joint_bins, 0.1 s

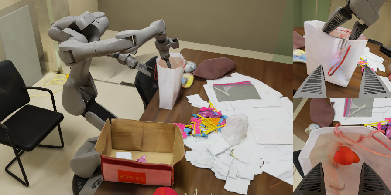R joints 34 11 -98 -69 173 -36 -56, 395 320 253, 10 37 -93, 53 -81 -26, 117. L joints 159 -18 -8 -166 -19 13 -16, 298 266 215, 93 2 -36, 14 -94 30, 119. Camera 902 -1456 1265, -29 77 -56, 94 35 0

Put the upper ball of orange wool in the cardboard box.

126 129 127 128 128 132 127 251 128 128 128 128 128 128 128 253
